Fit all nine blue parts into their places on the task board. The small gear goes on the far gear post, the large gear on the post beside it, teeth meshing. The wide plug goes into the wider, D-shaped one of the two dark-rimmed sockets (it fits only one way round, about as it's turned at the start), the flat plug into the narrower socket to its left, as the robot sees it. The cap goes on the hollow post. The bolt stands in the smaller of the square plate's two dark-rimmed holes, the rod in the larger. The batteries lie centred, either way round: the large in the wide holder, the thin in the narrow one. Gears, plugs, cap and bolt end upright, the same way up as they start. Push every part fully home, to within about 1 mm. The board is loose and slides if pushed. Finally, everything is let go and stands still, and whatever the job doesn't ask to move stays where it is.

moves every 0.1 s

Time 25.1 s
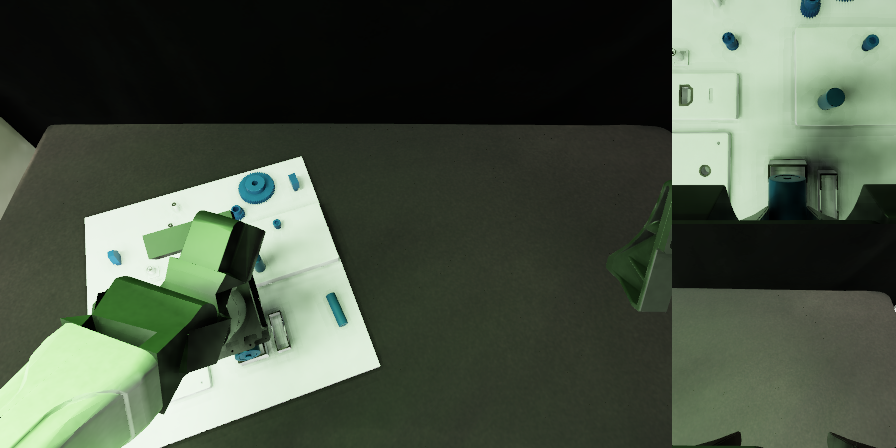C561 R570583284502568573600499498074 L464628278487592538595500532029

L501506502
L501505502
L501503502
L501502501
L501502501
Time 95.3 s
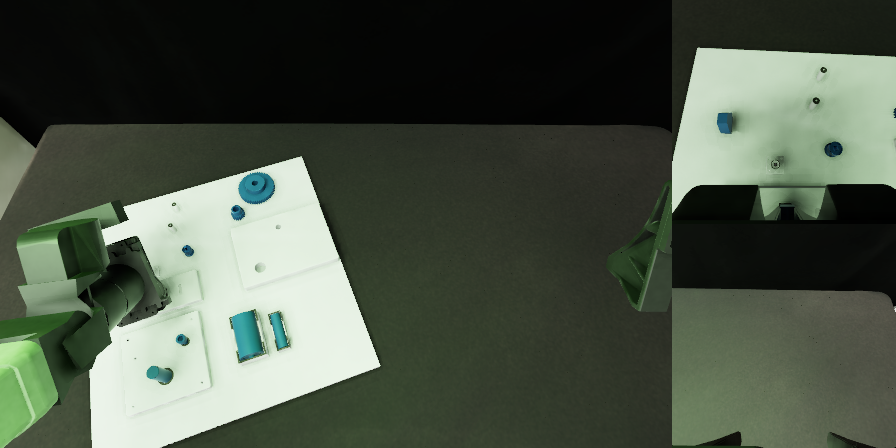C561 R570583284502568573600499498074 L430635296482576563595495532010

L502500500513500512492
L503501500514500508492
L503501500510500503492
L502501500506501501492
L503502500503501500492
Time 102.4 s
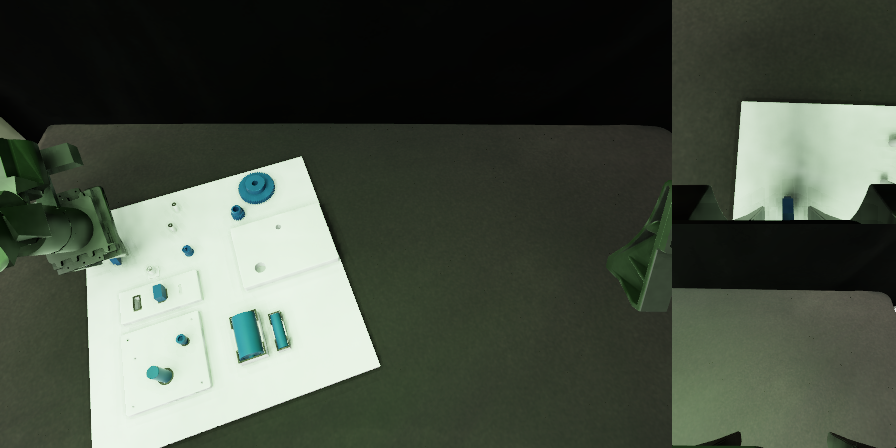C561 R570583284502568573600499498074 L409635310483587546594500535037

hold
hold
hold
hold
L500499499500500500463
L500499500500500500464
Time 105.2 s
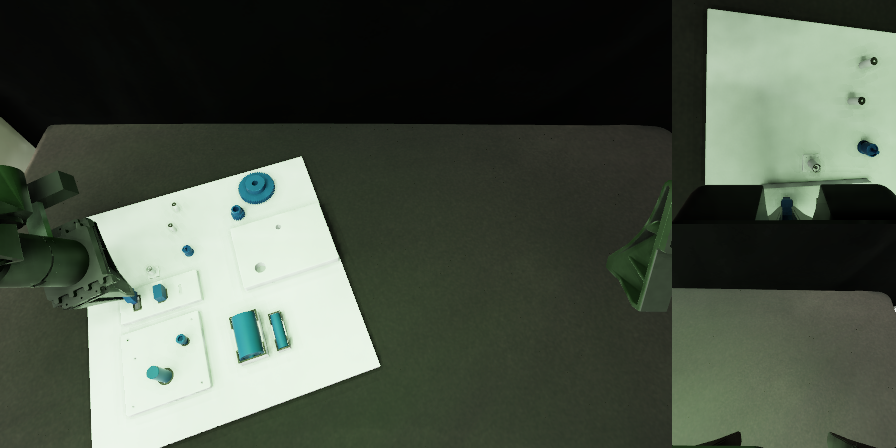C561 R570583284502568573600499498074 L420632294506594534592481535007

L509495489499499496494
L508495491499499496494
L506495493500499497494
L505495495
L504495496
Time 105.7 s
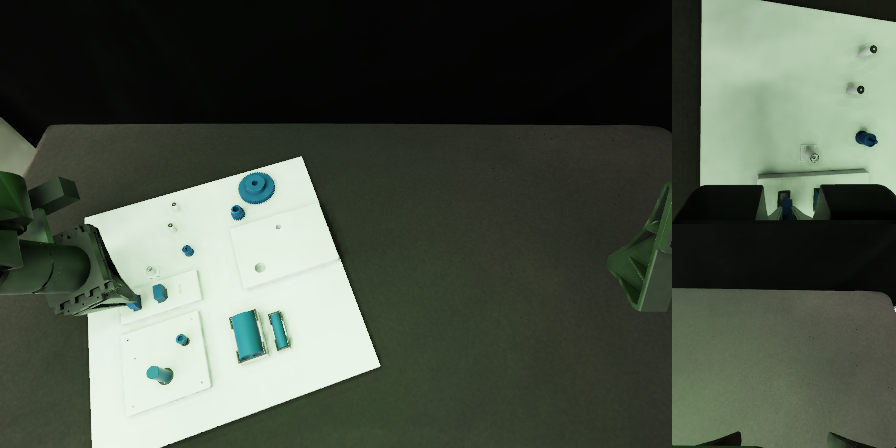C561 R570583284502568573600499498074 L421632292508594533591480535007

L504494497
L503494497
L503495498
L501495499
L500497500
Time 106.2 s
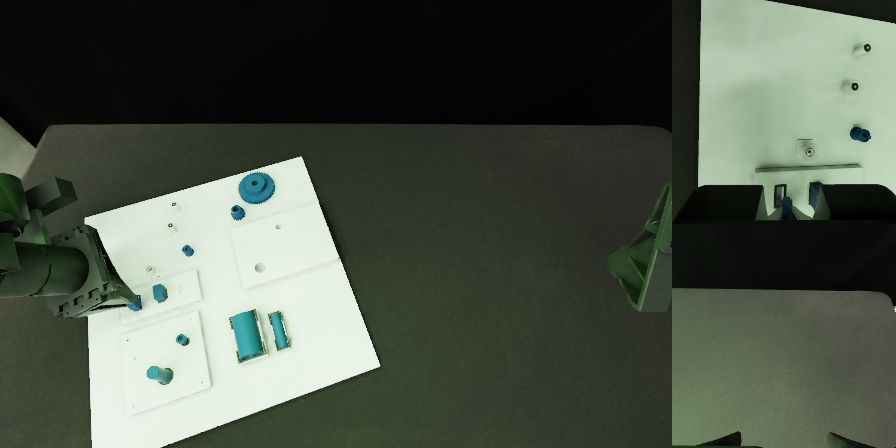C561 R570583284502568573600499498074 L422631291509594534591478535007

hold
hold
hold
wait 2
L498503501497501499494
L497505500495502498494
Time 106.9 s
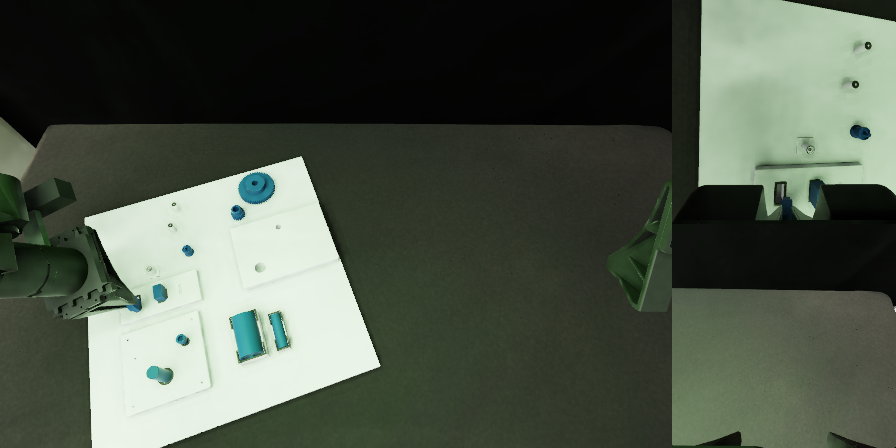C561 R570583284502568573600499498074 L422631290510594533591478536007

L497506501496502499494
L498509502497502499494
L500510500497502499494
L500509501497502500494
L499509501
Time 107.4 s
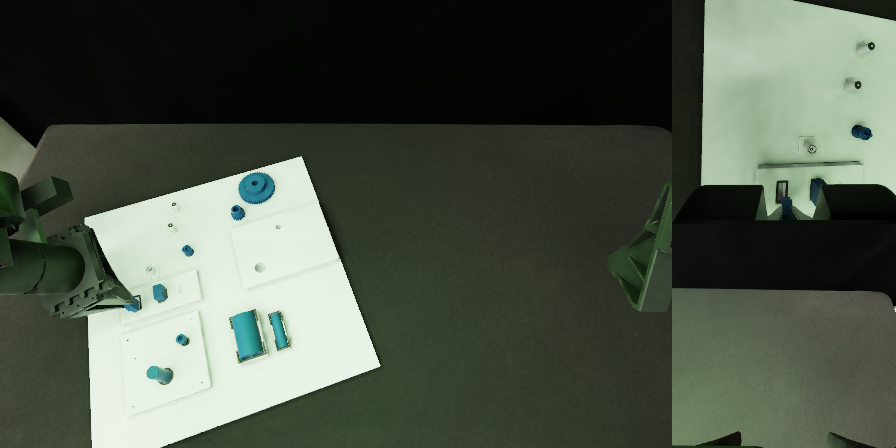C561 R570583284502568573600499498074 L422630290510594532590478537007

L499508502
L499508503
L499507502
L499503502
L499500502
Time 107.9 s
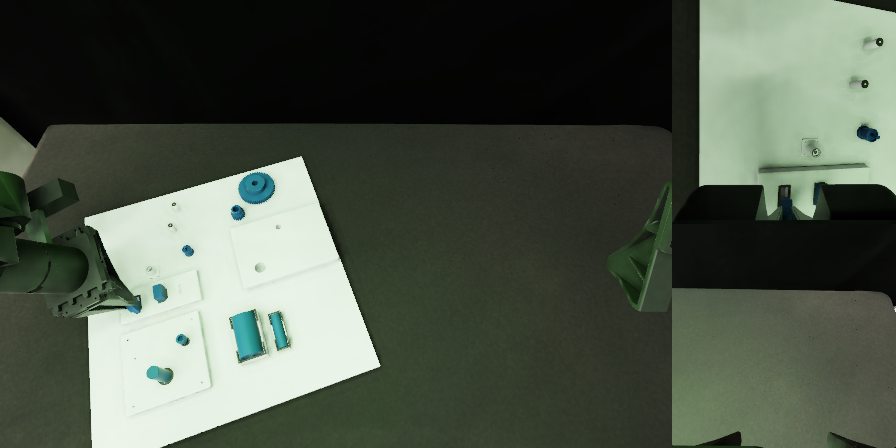C561 R570583284502568573600499498074 L422632291511595530591478536007

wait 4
L498501500
L497501499
L496501499
L496501499
L495501498
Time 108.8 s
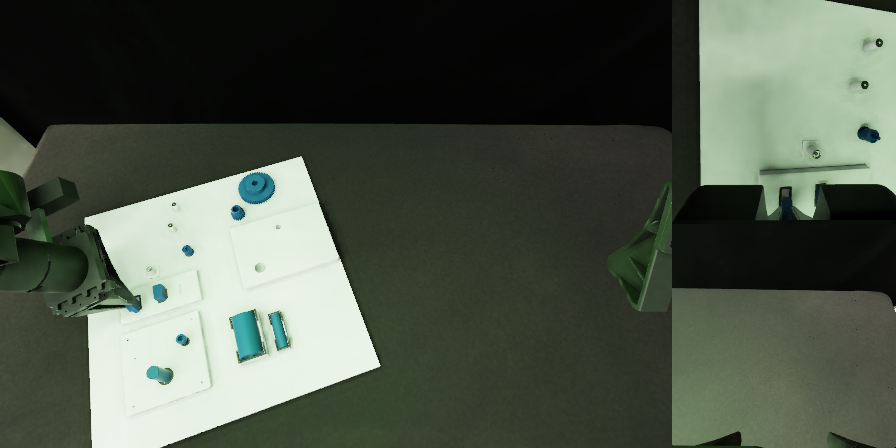C561 R570583284502568573600499498074 L421632291511595530591479535007

L495502498
L495502499
L496502500
L496502502
L495502503
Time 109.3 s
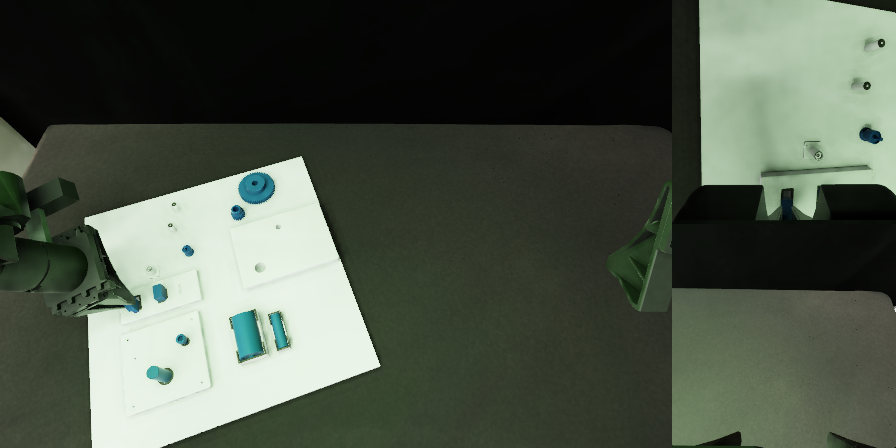C561 R570583284502568573600499498074 L421633291511595530591478535007

L496502504500500502494
L497502504499500504494
L498502503499500503494
L496501502499500503494
L497501500
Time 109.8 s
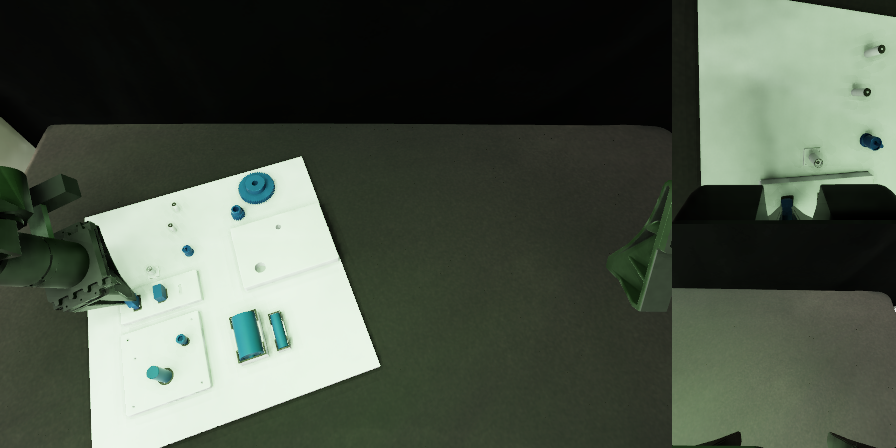C561 R570583284502568573600499498074 L421633292511595529591479535007

L497501499
L497501499
L497501499
L497501499
L497501499
L497501499
L498501500
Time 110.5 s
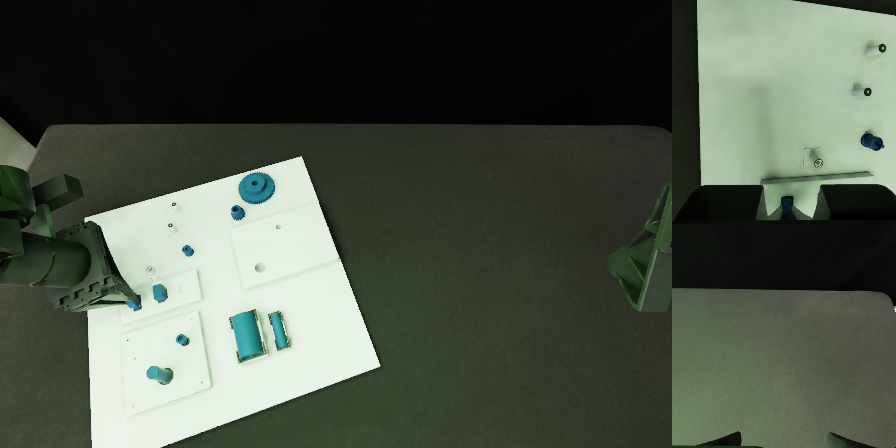C561 R570583284502568573600499498074 L421633292510595529592480534007

hold
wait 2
L499501500500500504494
L500501500500501508494
L500502500502501512494
L500502499504501515494
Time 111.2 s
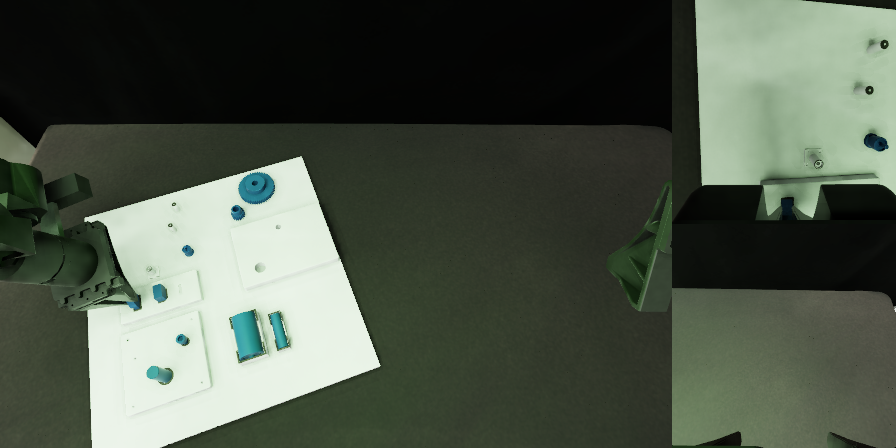C561 R570583284502568573600499498074 L421634292503596528594487533007

L501502499507501516494
L502502498509500516494
L502503498510499512494
L502502498511499508494
L502502498508498503494
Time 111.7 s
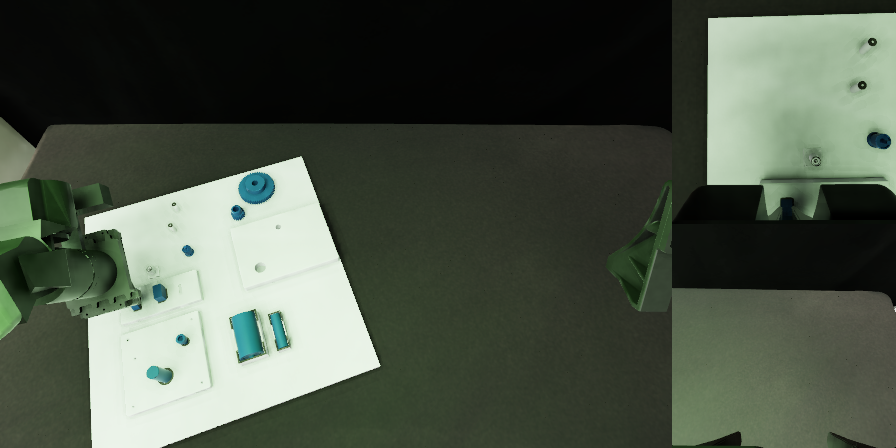C561 R570583284502568573600499498074 L421635292487591539595501530007

L503501499505499500494
L503501499503499499494
L503501499
L504501498
L504501498
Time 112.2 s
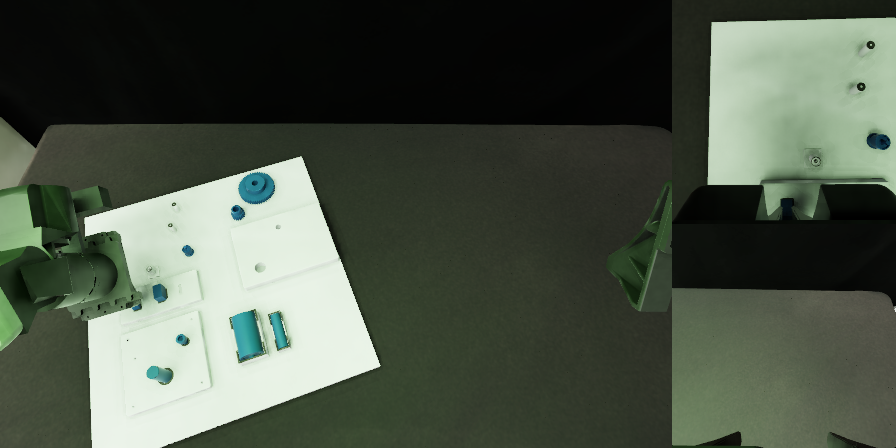C561 R570583284502568573600499498074 L421635292486590541595501530007

L504501498
L504501498
L503501498
L503501498
L503501498
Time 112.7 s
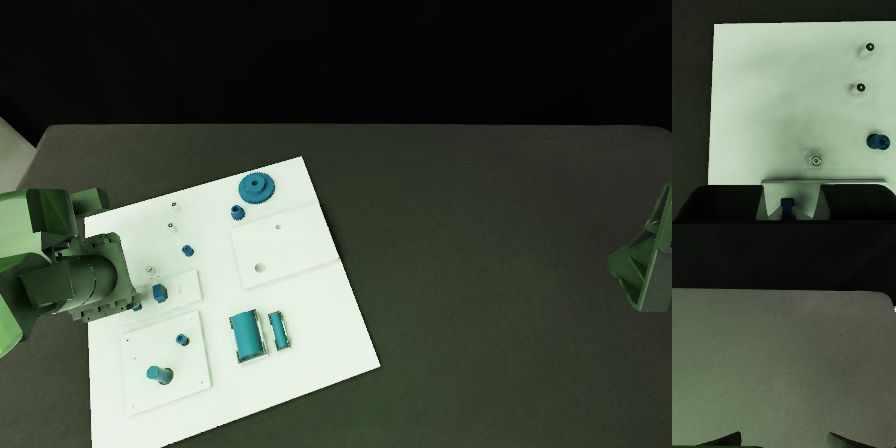C561 R570583284502568573600499498074 L421635292485589542595501531007

L503501498
L503501498
L503501498499500498517
L503500498499500498517
L503491498499500498516
L504482499
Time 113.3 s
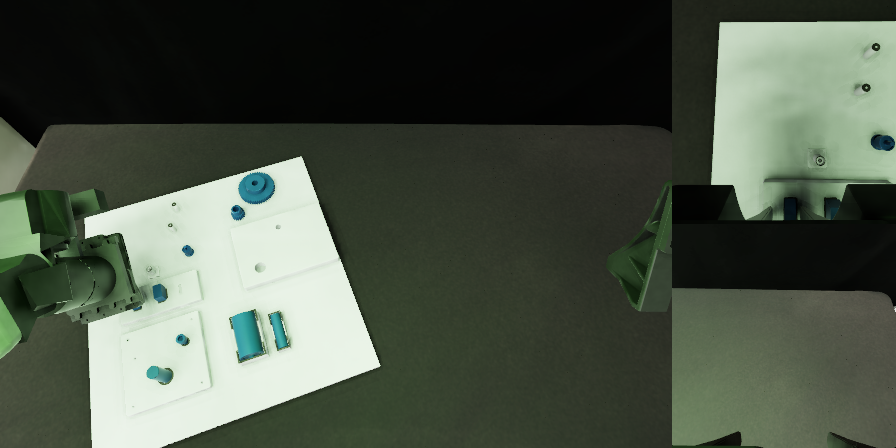C561 R570583284502568573600499498074 L421635291484590542595501532024

L505467501500502498500
L505452504501503499500
L511448518508508501500
L518452527512513502500
L527476530511517502506
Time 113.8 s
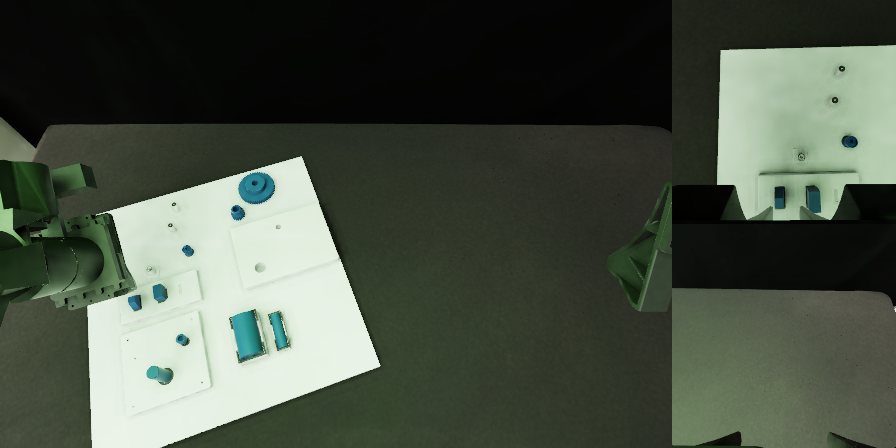C561 R570583284502568573600499498074 L424624294487588545596500528024

L528494531509517501506
L523502532510515502500
L513503527508511501500
L510507523506509501500
L509508521505507501500
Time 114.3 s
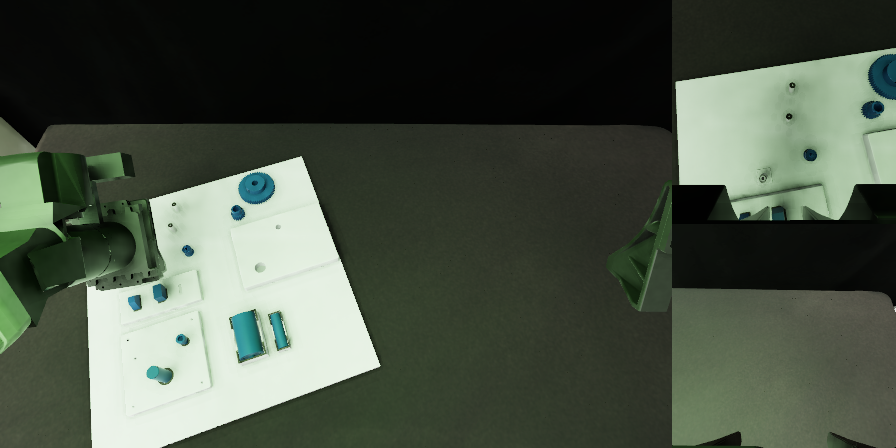C561 R570583284502568573600499498074 L431625301493585553599499515029

L510509520505507502500
L511508518505507501500
L509507516504506501500
L507505516504505501500
L507505515504505501500
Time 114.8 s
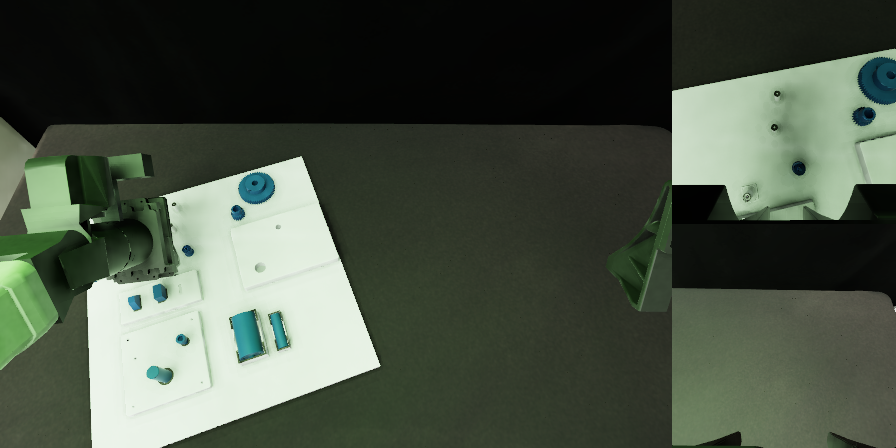C561 R570583284502568573600499498074 L434628304494583556599499511029

L508505515503505501500
L507505514503505501500
L506504512502505501500
L504501510503504501500
L503499509503504501500
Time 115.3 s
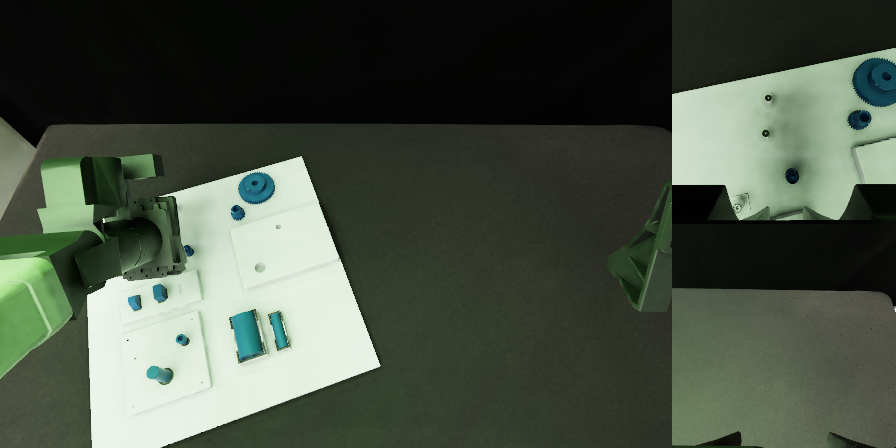C561 R570583284502568573600499498074 L436630306495582557600499510029

L503499509502504501500
L503499508502504501500
L503499507502504501500
L502499507502503501500
L501498506
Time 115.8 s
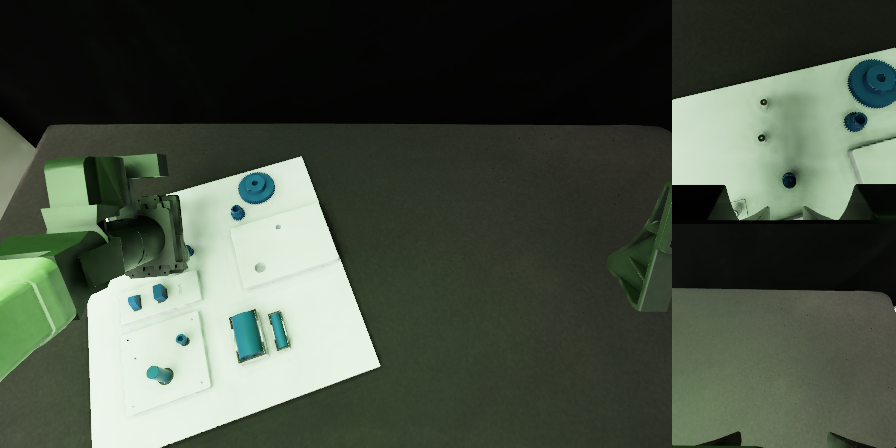C561 R570583284502568573600499498074 L436630307496582558600500507029

L500499504
L500498503
L500497503
L500497503
L500497503
L500498502
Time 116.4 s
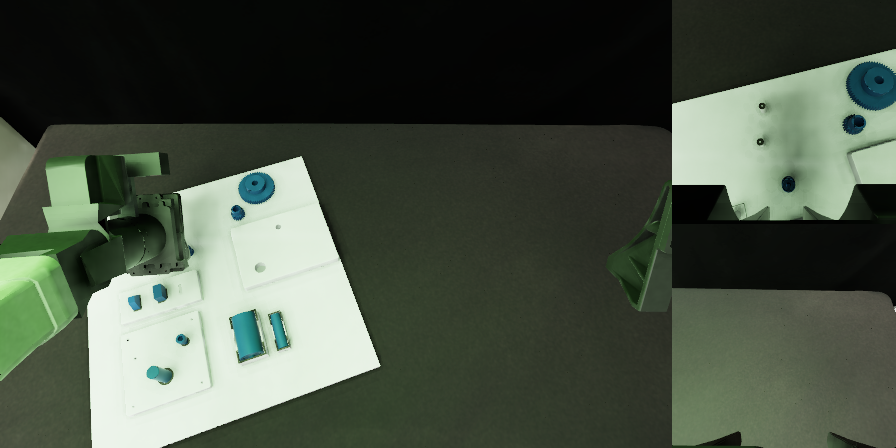C561 R570583284502568573600499498074 L436630308496581559600500506029

hold
hold
hold
L500505504
L500509508
L500512510
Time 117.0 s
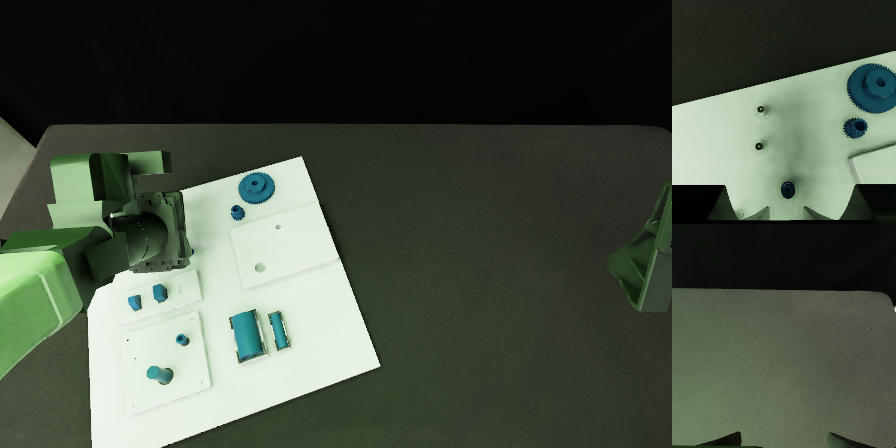C561 R570583284502568573600499498074 L436631310496581558600500506029

L500511509
L500506507
L500503507
L499503507
L499505507
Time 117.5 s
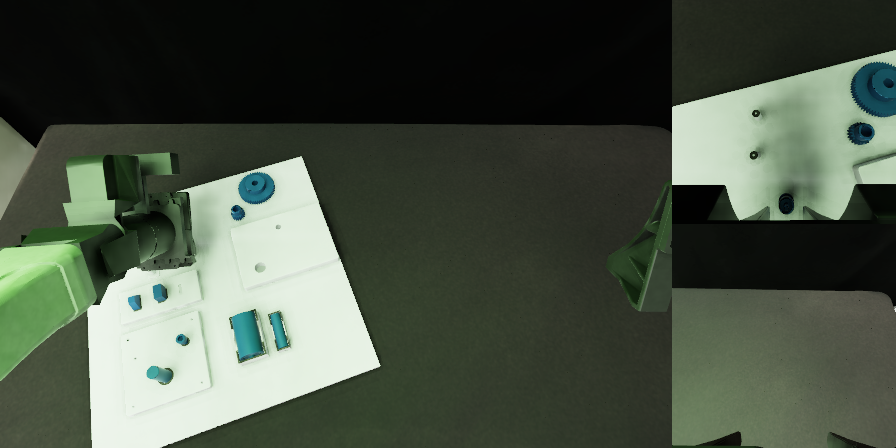C561 R570583284502568573600499498074 L437635312497581558600500506029

L499506505
L499505503500500500495
L499503503501500500495
L499501502
L499500502
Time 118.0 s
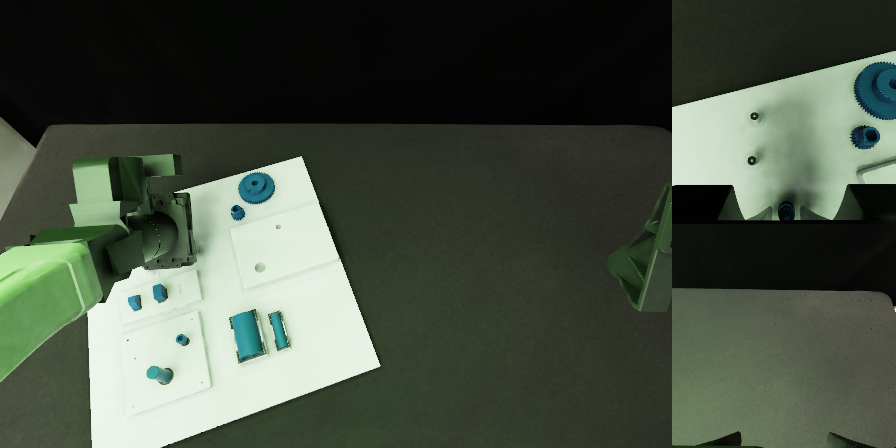C561 R570583284502568573600499498074 L437636313497581558600500506024

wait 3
L499501499
L499502498
L499502498
L499502498
L500502498
L500502498
L500502498
L499502498
L500502498
L500502498
L500502498
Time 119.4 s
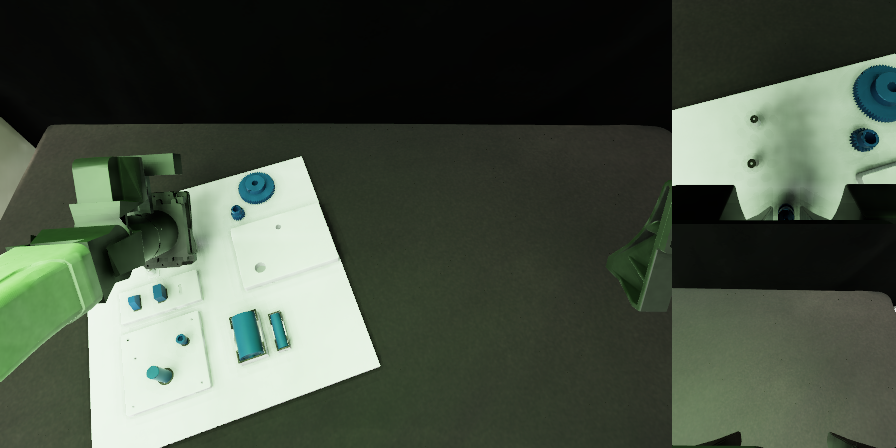C561 R570583284502568573600499498074 L437636313497581559600500505023

hold
hold
hold
hold
L500500500499500500478
L500500500499500500477
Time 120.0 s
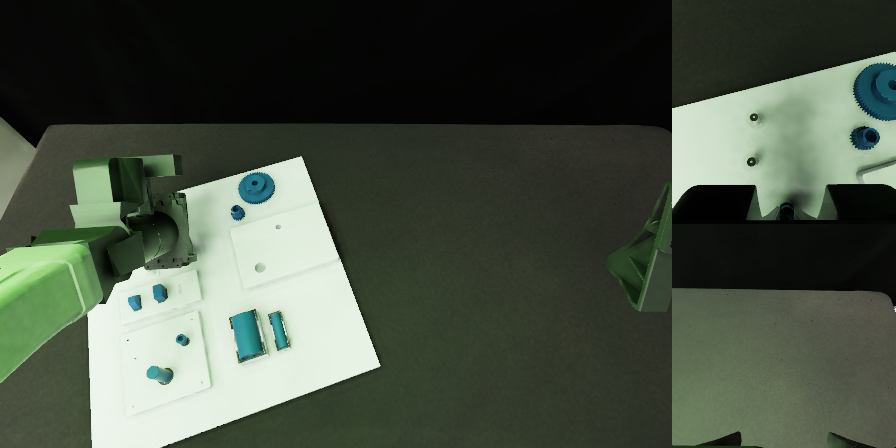C561 R570583284502568573600499498074 L437637313497581559600500505011

L500500500500500500490
L500500500500500500491
L500500500500500500491
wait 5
L498490499497499499491
L496480497495498499491
L491476494489496498491
L485475491485494498491
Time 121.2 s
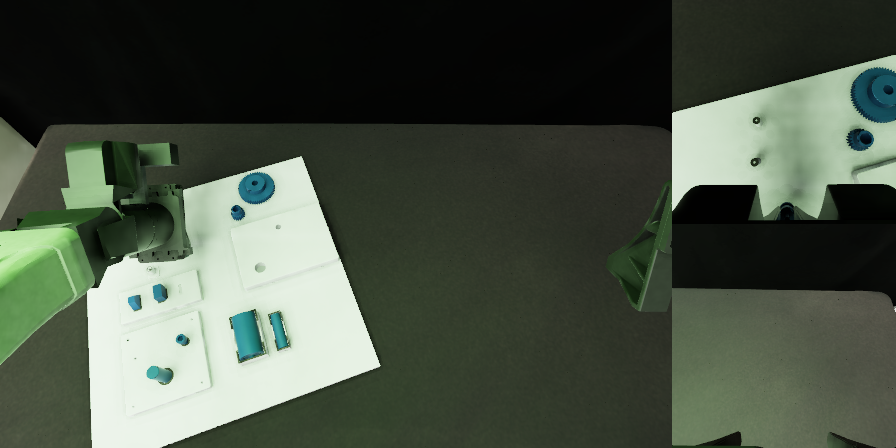C561 R570583284502568573600499498074 L436632314497584555600500506010

L479483485481492497491
L479495477479492497491
L483503472479492497491
L488506473482494497491
L491504478487495498491
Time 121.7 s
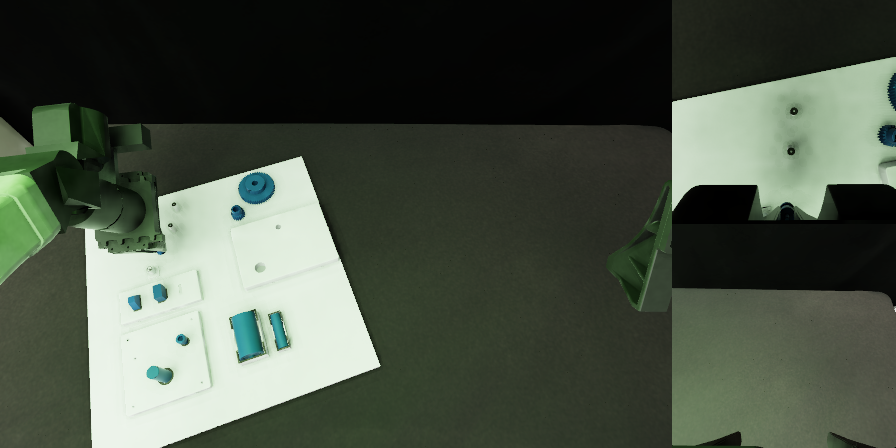C561 R570583284502568573600499498074 L429630310495593537599500513010

L491501485491496498491
L491499490493496499491
L490498494495496499491
L490498495495496499491
L492498495496496500491
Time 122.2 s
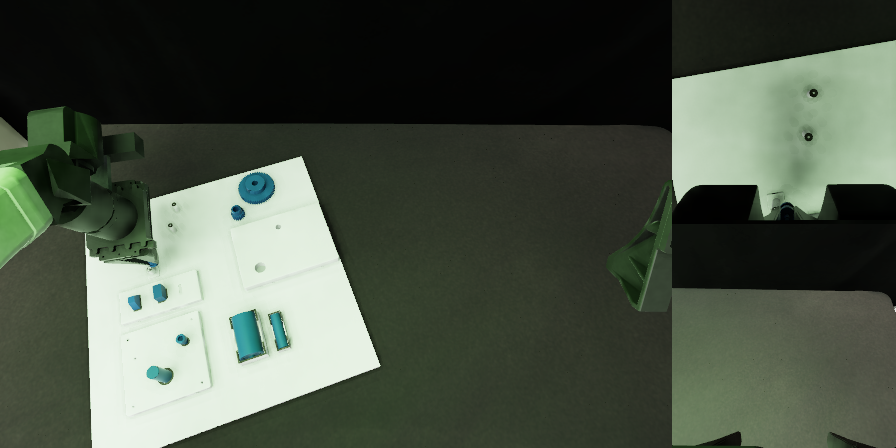C561 R570583284502568573600499498074 L426631306496596529599500516010

L494497497497497500491
L496496498
L497495500
L496494501
L496494502
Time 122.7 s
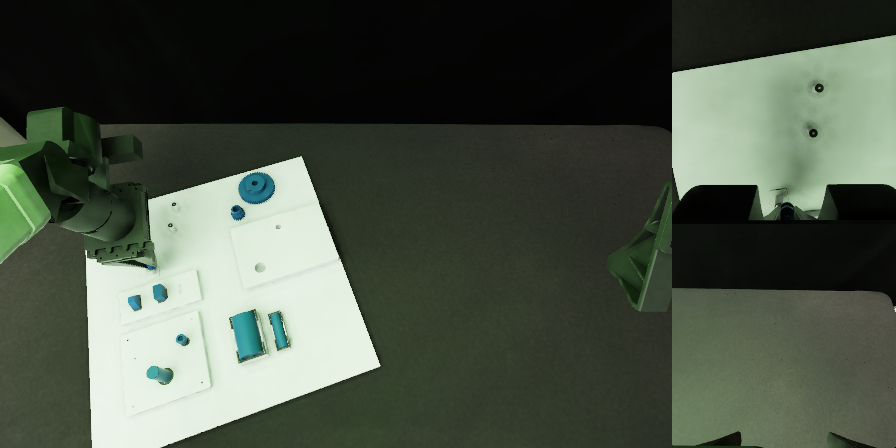C561 R570583284502568573600499498074 L425631305496596527599500516010

L496495502
L498497501
hold
hold
hold
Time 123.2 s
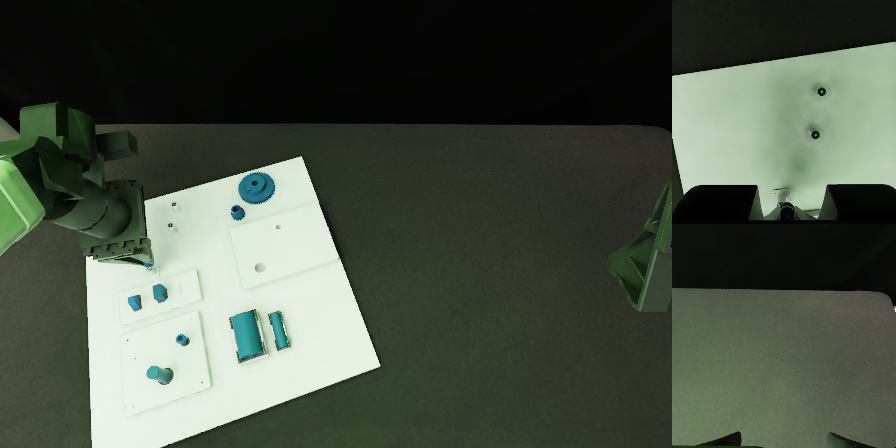C561 R570583284502568573600499498074 L425630306496596527598500518010

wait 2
L498503500
L496506499
L496507499
L496508499
L497509499
L499509498
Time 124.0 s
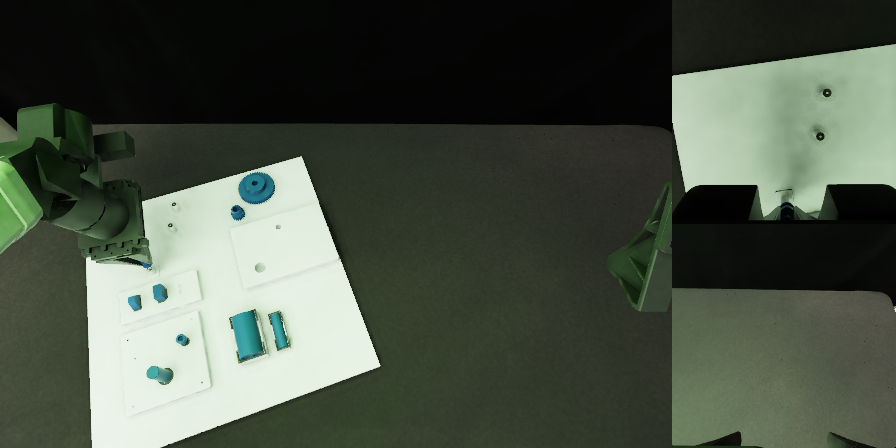C561 R570583284502568573600499498074 L424631306495596527598500519010

L499509497
L500508496
L500506495
L500505496
L500504497
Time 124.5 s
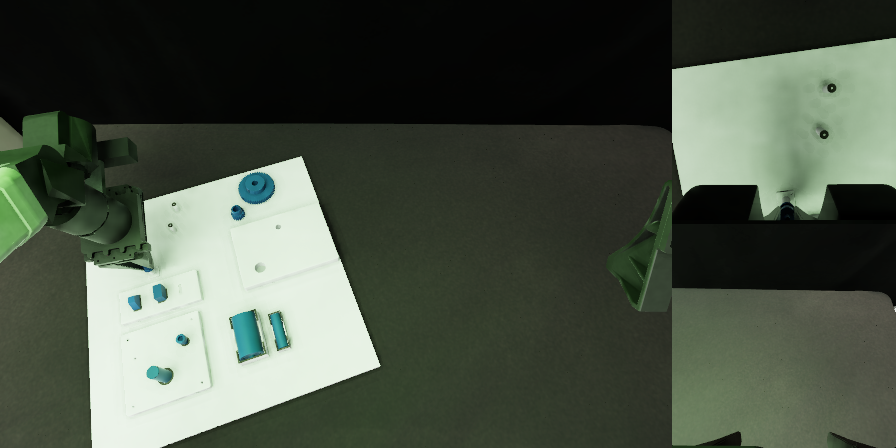C561 R570583284502568573600499498074 L424633305495596526598500519010

L500502498
L501502498
L501502498
L501502498
L501500498
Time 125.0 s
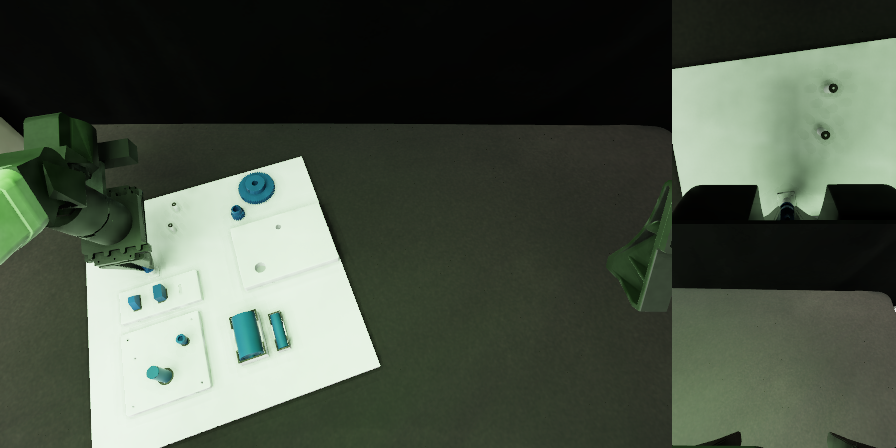C561 R570583284502568573600499498074 L424633305495596527598500519010

L501500498
L501500498
L500500498
L500500498
L500500498
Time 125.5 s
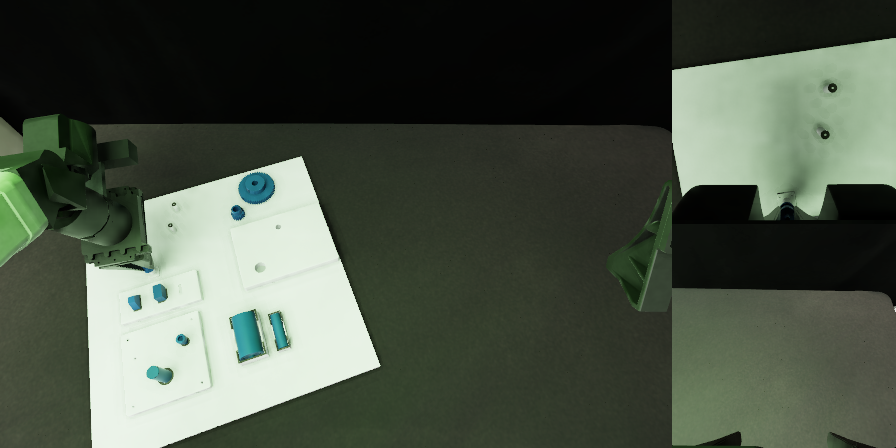C561 R570583284502568573600499498074 L424633305495596527598500518010

L500500498
L500500498
L500500498
L500500498
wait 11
L500501499506500501491
L500501499512500502491
L500501500518500504491
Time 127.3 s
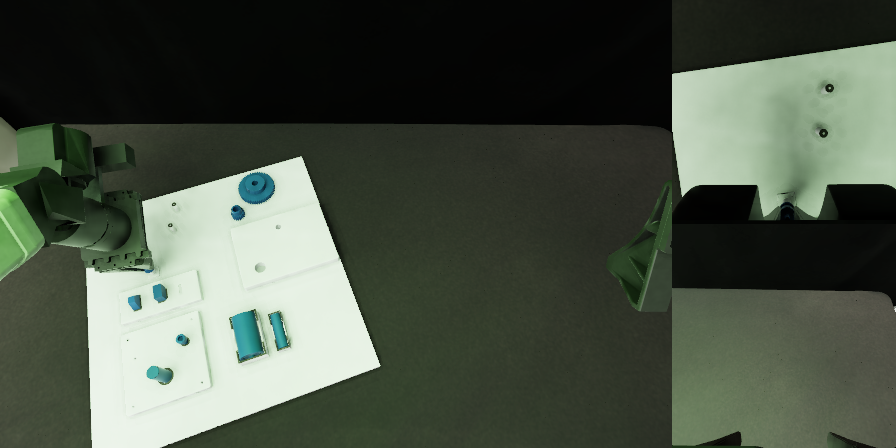C561 R570583284502568573600499498074 L424633305494593536598500518010

L500501501521500504491
L500501502521500504491
L500502502519500504491
L499501502512500503491
L499502502505500501491
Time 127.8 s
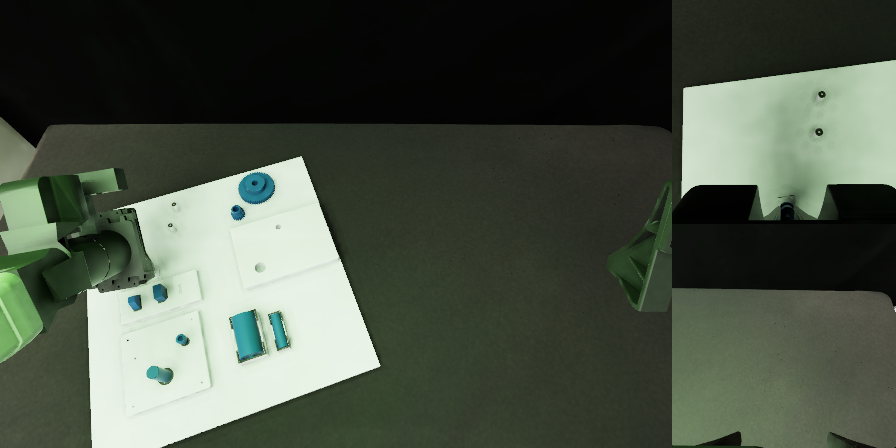C561 R570583284502568573600499498074 L424633304490581558598500518010

L500502501
hold
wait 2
L500501501500500500518
L500500501500500500518
L500490500500500500517
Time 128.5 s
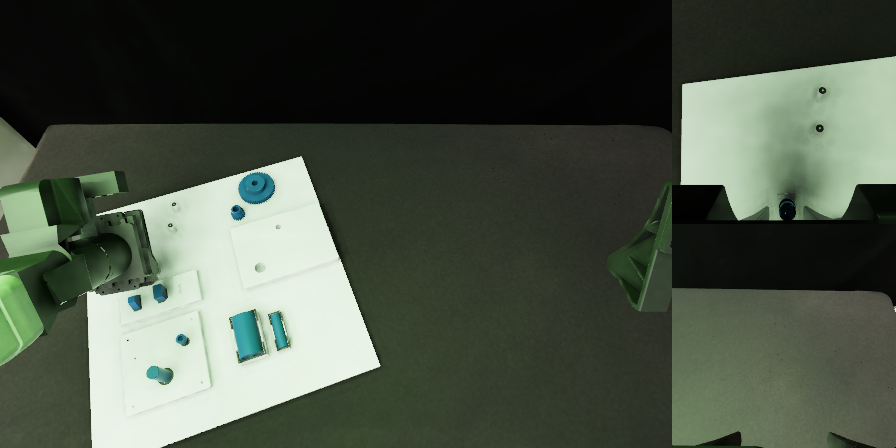C561 R570583284502568573600499498074 L424634303490582556598500518029

L499478503
L501460509503500501500
L503440516506501502500
L514431529510505502500
L526431537512510502500
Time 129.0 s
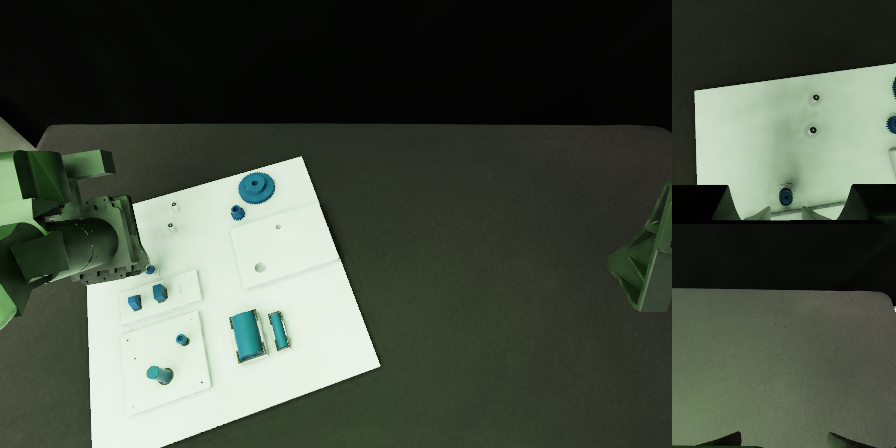C561 R570583284502568573600499498074 L425623305491583555599500517027

L536453540510512501500
L540474538508512501500
L536490534506510500500
L534504534504509500500
L533507537505509500500
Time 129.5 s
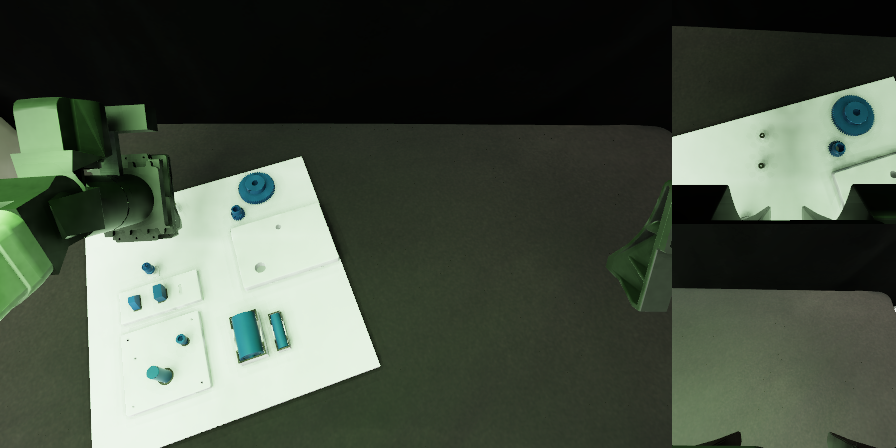C561 R570583284502568573600499498074 L438618315498581559600500503027

L533503541508509500500
L534501545511509500520
L534499548513509499520
L533498548513508499509
L526494541512507499500
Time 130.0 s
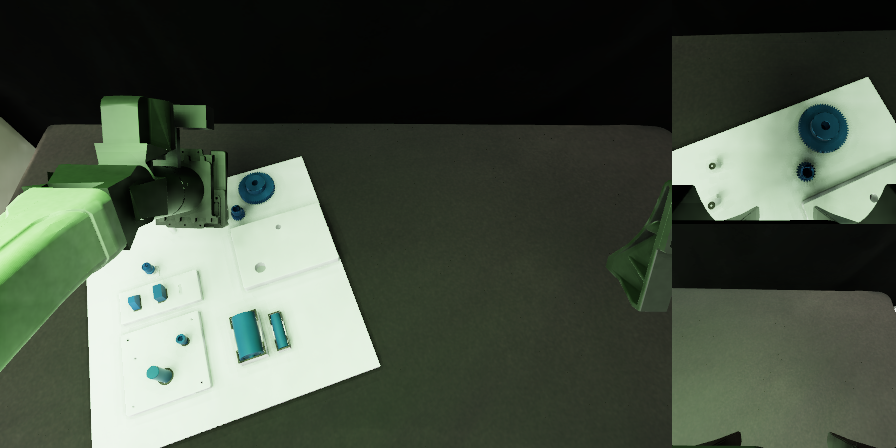C561 R570583284502568573600499498074 L449626323504580559600500494047

L523492538512505499500
L520491535511504499500
L520491535511503499500
L520492532510503499500
L519492529509503499500
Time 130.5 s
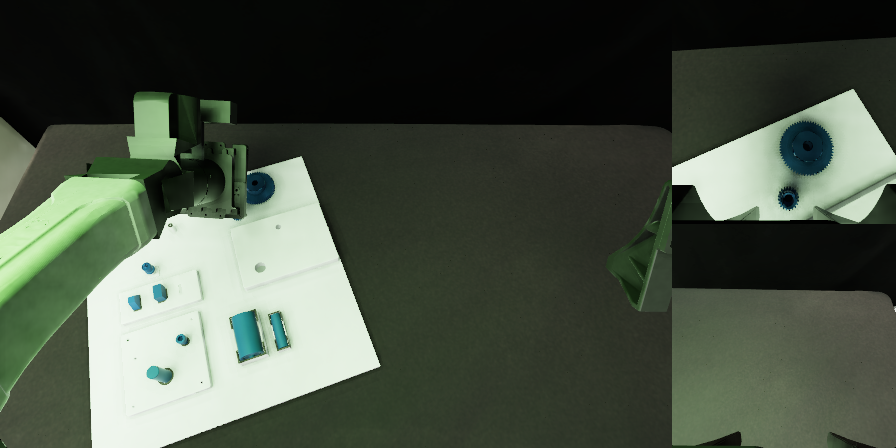C561 R570583284502568573600499498074 L454628329506579561599500490047

L516491527509502499500
L515490527509501499500
L515490526509501499500
L515490526509501499500
L515490525509501499500
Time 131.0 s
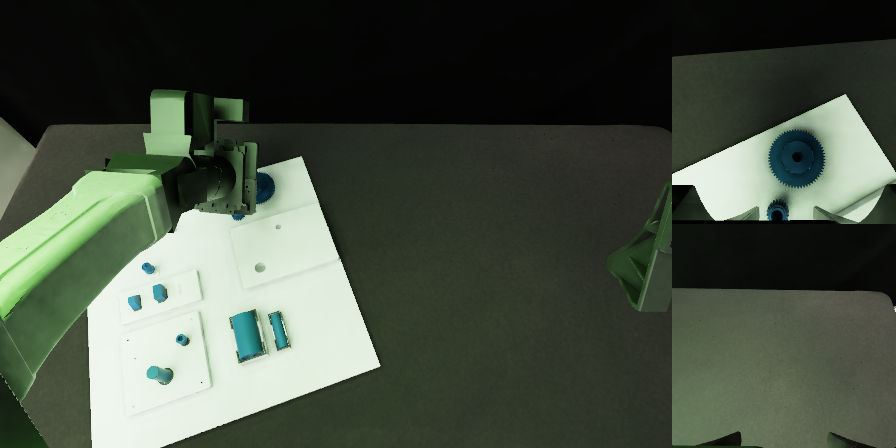C561 R570583284502568573600499498074 L457630331508578561599500488047

L512489523509501499500
L510488522508500499500
L509488521508500499500
L508488520508500499500
L508489518508500499500
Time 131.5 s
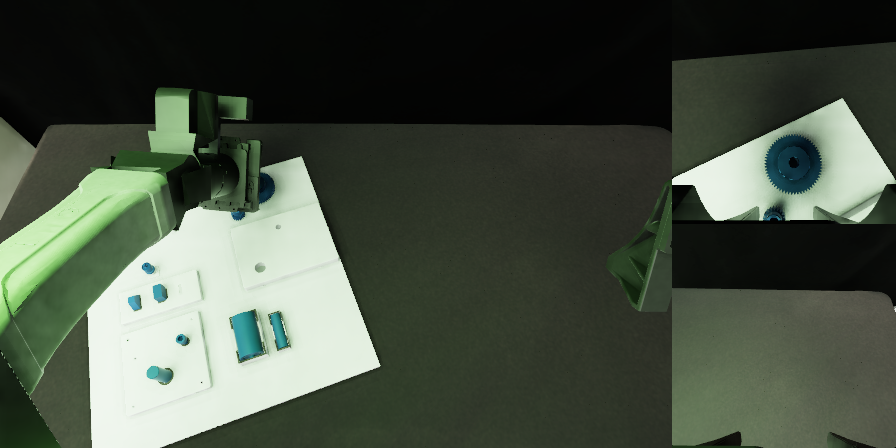C561 R570583284502568573600499498074 L458630333508578562599500487047

L508489518508500499500
L507490516507500499500
L505492512505500499500
L502495507503499499500
L500499502
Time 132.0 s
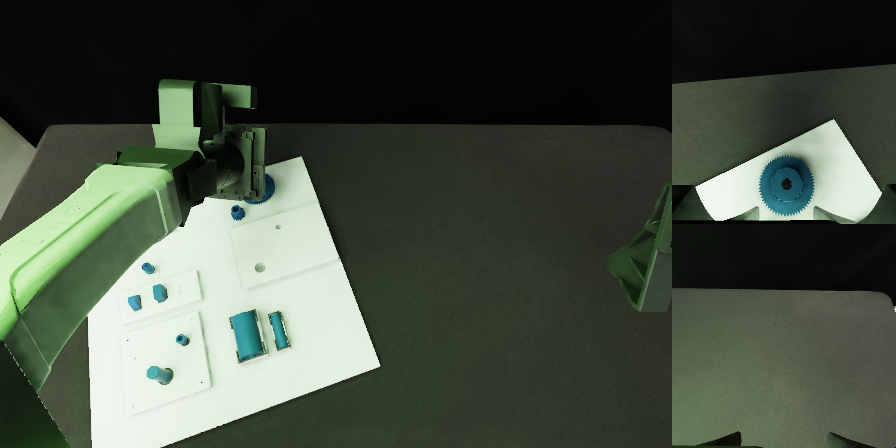C561 R570583284502568573600499498074 L460627337509573567599499487047

hold
L499503498
L499503498
L499502498
L499502498
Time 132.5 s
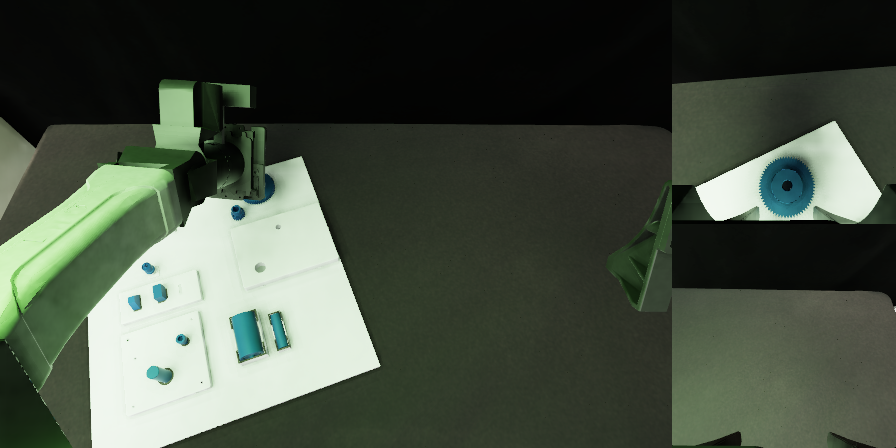C561 R570583284502568573600499498074 L460627337509573568599499488047

L499501498
L500501498
L499501498
L499501498
L499501498
L500501498
L499501498
L499501498
L500501498
L500501498
L501505506
L501508512
L502510517
L502508517
L502503513
L501501510
